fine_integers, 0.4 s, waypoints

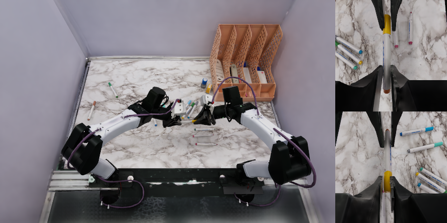R 237 -93 155, 0 93 -38, 100 -1 0, 12. L 236 -16 144, 2 -87 -50, -100 -2 -1, 12. Camera -160 44 959, 48 -1 -88, -1 -100 0
23734,-9283,15466,-14919,-14832,-10037,1158,23608,-1607,14379,15945,-15720,9317,1224

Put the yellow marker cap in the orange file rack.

24163,-12018,14553,-15967,-14650,-9865,0,23461,450,12156,16954,-15514,8615,0
